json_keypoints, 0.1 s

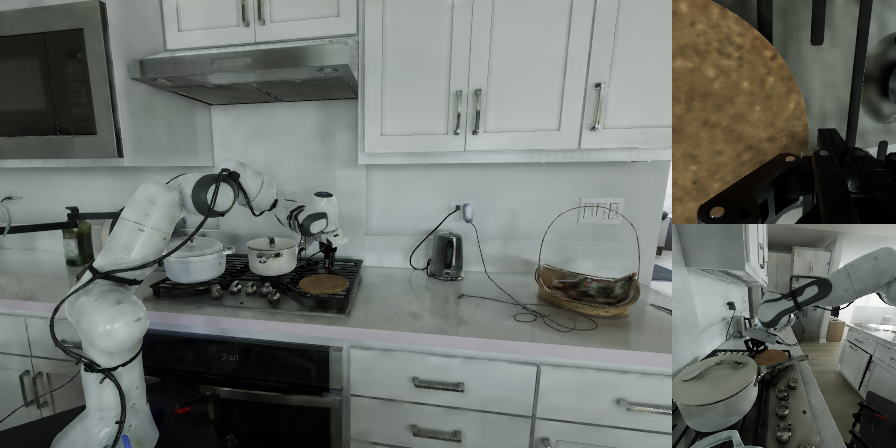R 726 241 55, 23 25 -94, 66 68 33, 0. Camera 47 -817 473, 55 82 -17, 83 -56 -1
{"arm": {"points": [698.7, 211.7, 168.3, 719.1, 234.4, 51.9, 732.2, 247.9, 58.5]}}

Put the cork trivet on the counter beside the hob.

{"arm": {"points": [662.4, 185.6, 171.2, 684.4, 208.6, 55.0, 697.5, 222.0, 61.9]}}
